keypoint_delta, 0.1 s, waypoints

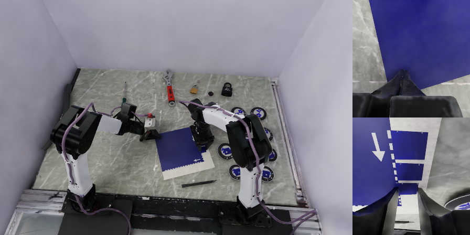R 129 905 406, 1 100 -1, 97 -1 26, 28. L -74 900 458, 92 40 -4, -4 0 -100, 0. Camera 920, 1 85 53, 100 -1 0

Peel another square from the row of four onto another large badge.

R506473498516499529463500514 L493512493492515502491518502
